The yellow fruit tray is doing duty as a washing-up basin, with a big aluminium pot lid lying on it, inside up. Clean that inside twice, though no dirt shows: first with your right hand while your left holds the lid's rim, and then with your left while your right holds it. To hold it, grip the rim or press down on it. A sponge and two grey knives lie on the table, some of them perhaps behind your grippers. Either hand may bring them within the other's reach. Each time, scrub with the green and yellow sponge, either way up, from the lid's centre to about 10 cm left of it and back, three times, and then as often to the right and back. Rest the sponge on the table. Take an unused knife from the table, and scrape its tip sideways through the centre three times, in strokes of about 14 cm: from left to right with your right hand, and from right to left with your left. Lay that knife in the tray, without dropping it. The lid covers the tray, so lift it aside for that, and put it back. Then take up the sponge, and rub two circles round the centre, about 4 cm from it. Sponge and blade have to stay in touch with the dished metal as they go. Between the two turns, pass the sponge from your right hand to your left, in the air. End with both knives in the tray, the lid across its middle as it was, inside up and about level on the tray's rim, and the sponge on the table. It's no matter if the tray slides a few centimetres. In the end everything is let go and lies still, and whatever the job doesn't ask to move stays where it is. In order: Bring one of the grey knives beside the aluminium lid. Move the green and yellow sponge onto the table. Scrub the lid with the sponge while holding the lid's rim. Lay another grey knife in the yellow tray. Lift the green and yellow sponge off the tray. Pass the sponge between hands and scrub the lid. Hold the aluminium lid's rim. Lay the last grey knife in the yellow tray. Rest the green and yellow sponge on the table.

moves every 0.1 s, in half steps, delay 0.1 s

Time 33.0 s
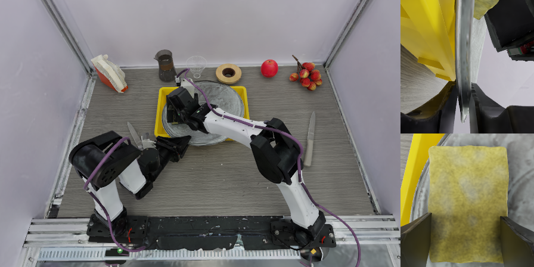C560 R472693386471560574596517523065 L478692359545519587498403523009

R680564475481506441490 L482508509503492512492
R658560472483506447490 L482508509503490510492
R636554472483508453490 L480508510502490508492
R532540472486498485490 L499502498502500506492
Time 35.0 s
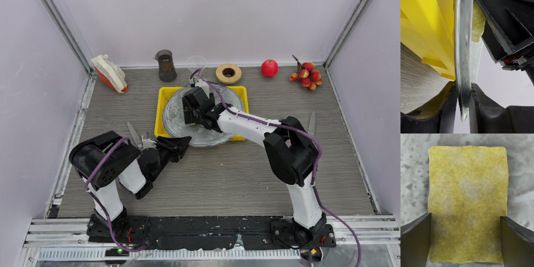C560 R489695386482565574598504521066 L478693358546520587503402521009

R435522468488488518490 L516496489500510500493
R392518470489488528490 L514496490500508500493
R364514474489490536490 L514496490500508500493
R337508475491490542490 L510498491500508500493
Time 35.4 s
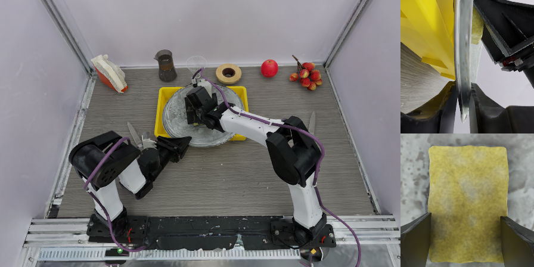C560 R484694386478565573597508522066 L478693358546520586503402521009

R335504474491490542490 L512498490500508500493
R362504474491490536490 L512498490500508500493
R387506474493490527490 L510498491500508500493
R485530483493498498490 L493502504500496500493
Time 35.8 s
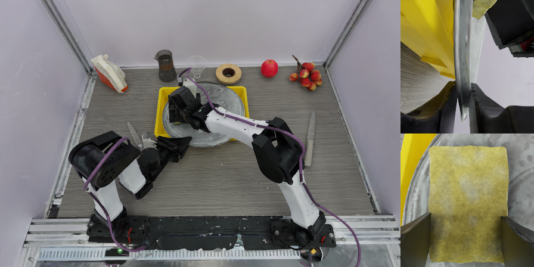C560 R468692386468560573595523523066 L479693358547520586503402521009

R568554498493508469490 L475506515499484502493
R615560495492508457490 L475506515499484502493
R646562486491506446490 L475506515499484502493
R675564480487506439490 L477506515499484504493
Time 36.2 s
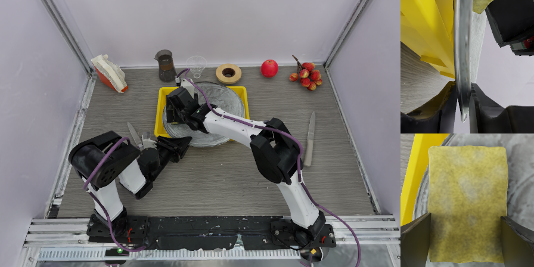C560 R471693386470561574595519523066 L479693358547520586502402521009

R684562475485506438490 L475506515499484504493
R652554472485504446490 L475506515499484504493
R626548469483504455490 L475506515499484502493
R584562460478500465490 L484504511499488502493
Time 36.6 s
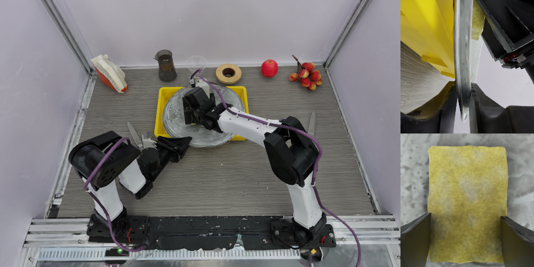C560 R489695386482565574598504521066 L479693358547520586503402521009

R552578448472494473490 L491502505500494500493
R541576447472494475490 L493502504
R540572449473494477490 L491502505500494500493
R540570451475496476490 L491502505500492500493
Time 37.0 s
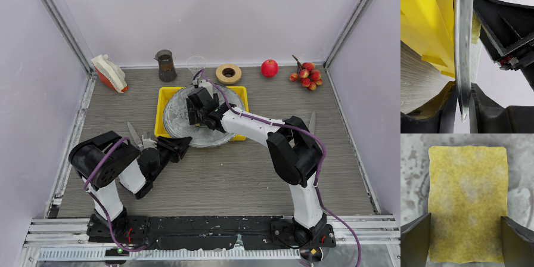C560 R491695386483566573598502521066 L479693358547520586503402521009

R540570451475496476490 L491502507500492500493
R540570451473496477490 L490502507500492500493
R540570451473496477490 L488502508500492500493
R540570451473496477490 L490502507500492500493
R538568452475496478490 L491502505500494500493
R539566454475496478490 L491502505
R537566454475496478490 L491502505
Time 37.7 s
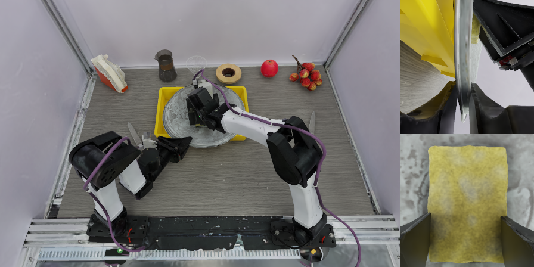C560 R491696386483566573598502521066 L479693358547520586503402521009

R539566454475496478490 L493500504
R537566454475496478490 L493500504
R537566454475496478490 L491500505
R537566454475496478490 L491500505
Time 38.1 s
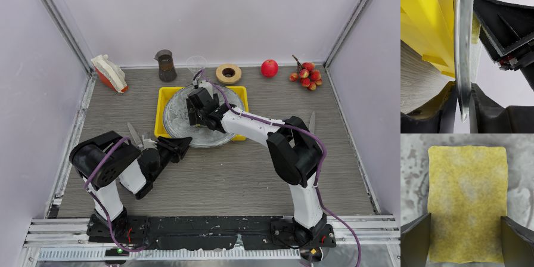C560 R491696386483566573598502521066 L479693358547520586503402521009

R537566454475496478490 L491500505
R537566454475496478490 L493500504
R537566454475496478490 L493500504
R537564454475496478490 L493500504
R537566454475496478490 L493500504
R537566454475496478490 L493500504
R537566454475496478490 L493500504
R537566454475498478490 L493500504
R539566454475498478490 L493498504
R539566454475498478490 L495500504
R553530473486502481490 L486500510498490501493
R566496492497508482490 L476502517499484502493
R602496486496506470490 L476504517499486502493
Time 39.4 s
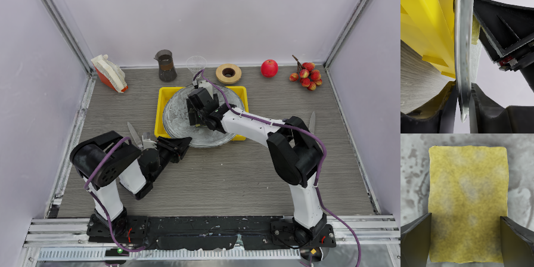C560 R492695385482565574598502522065 L478693358546520587503402521009

R636500483492504457490 L480504516499486502493
R655500482493506452490 L482502516499488502492
R659498482492508450490 L483502515499490502492
R637498484493510458490 L485502513499490502492
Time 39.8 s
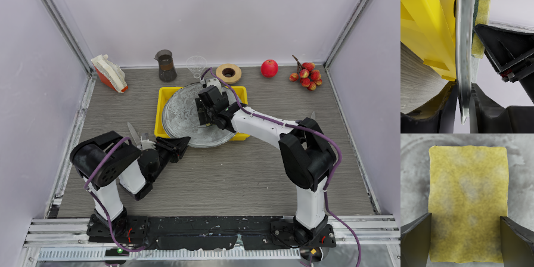C560 R505692385489566574597491523065 L477693358544520588503402521009

R615502487492510465490 L487502512499492502492
R517506487493502496490 L506498500498504501492
R430510488494492522490 L524496489499516498492
R389514488495492535490 L526496489499516498492
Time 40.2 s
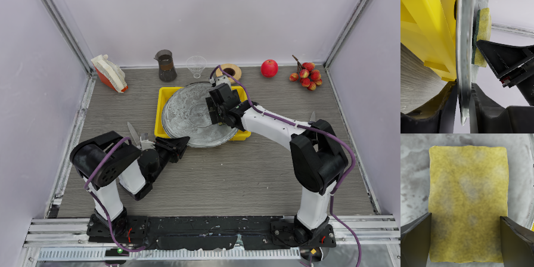C560 R512691384494567574597486521065 L477693359543520588502402521009

R362516491495494541490 L526496489499516498492
R342516490494492545490 L526494489499516498492
R342516490494494545490 L526494489499516498492
R367508494495494541490 L528494488499518498492
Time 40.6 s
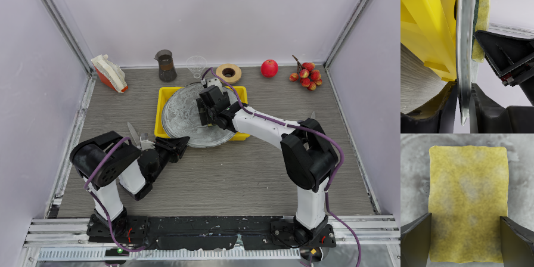C560 R498693384484567573597497524065 L477693359543520588502402521009

R393502495497496534490 L527494486499518498492
R487510497497504503490 L510498499500506500492
R571518501497514474490 L493502510499494502492
R610512500496514464490 L493502510
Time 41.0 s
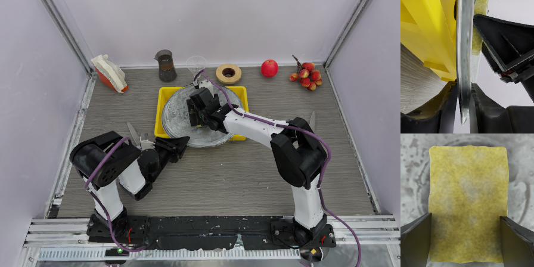C560 R491694384480566572597502525065 L477693359543520588502402521009

R636506495496512457490 L492502508
R657500491495512454490 L491502511499494502492
R667496488495512452490 L491502511499494502492
R644500489492512457490 L491502511499494502492
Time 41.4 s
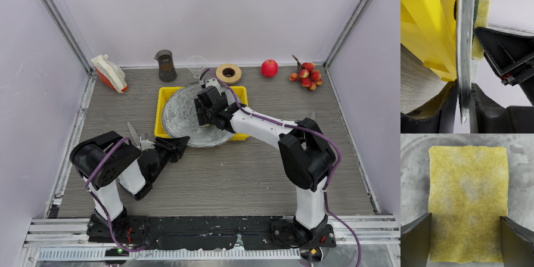C560 R504692384488566574597492523065 L477693359543520588502402521009

R619502487492512463490 L491502511499494502492
R520508488492502494490 L508500500498506501492
R432510488494492522490 L526496489500516500492
R390514487495492535490 L525496487499516498492
